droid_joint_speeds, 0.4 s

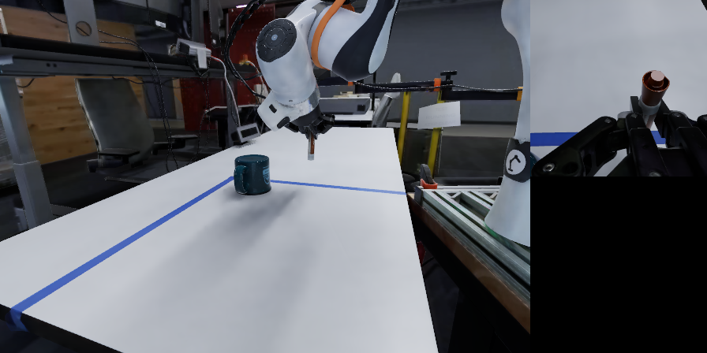R joints 1 9 -25 -147 -80 127 -29, 328 -332 154, -21 -80 -56, -96 27 -2, 18. Camera 371 438 275, 11 -95 -29, -99 -10 -3

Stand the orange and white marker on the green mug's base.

[0.07, 0.24, 0.08, 0.44, 0.32, -0.07, -0.25, 1.00]
